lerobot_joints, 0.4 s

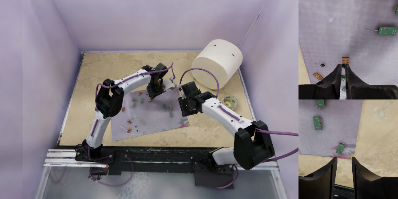R joints 29 81 53 -39 2 9, 248 -166 80, 34 15 -93, 35 -94 -3, 25. L joints -38 131 109 -56 5 30, 364 23 37, 9 -19 -98, -93 -37 -2, 5. Camera -139 -23 915, 48 7 -87, 8 -100 -3
{"right_j1.pos": 29.2, "right_j2.pos": 81.2, "right_j3.pos": 52.8, "right_j4.pos": -39.2, "right_j5.pos": 2.0, "right_j6.pos": 8.6, "right_grip.pos": 29, "left_j1.pos": -38.2, "left_j2.pos": 130.5, "left_j3.pos": 108.6, "left_j4.pos": -56.2, "left_j5.pos": 4.8, "left_j6.pos": 29.6, "left_grip.pos": 6}

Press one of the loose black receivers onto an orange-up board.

{"right_j1.pos": 29.2, "right_j2.pos": 81.2, "right_j3.pos": 52.8, "right_j4.pos": -39.2, "right_j5.pos": 2.0, "right_j6.pos": 8.6, "right_grip.pos": 29, "left_j1.pos": -38.3, "left_j2.pos": 130.5, "left_j3.pos": 108.1, "left_j4.pos": -55.9, "left_j5.pos": 4.9, "left_j6.pos": 29.6, "left_grip.pos": 2}
